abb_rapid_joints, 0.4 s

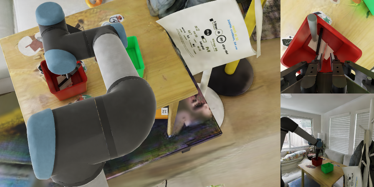R joints -178 -73 107 -120 -87 45, 522 167 629, -9 4 -100, -67 -74 3, 18. Camera -111 68 1744, 40 -10 -91, -25 -97 0
MoveAbsJ [-177.7,-72.6,107.1,-119.5,-87.2,44.6], vmax, fine, tool0;
g_MoveTo 17.9;

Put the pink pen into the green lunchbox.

MoveAbsJ [-177.6,-69.6,109.2,-124.6,-87.3,44.7], vmax, fine, tool0;
g_MoveTo 18.0;
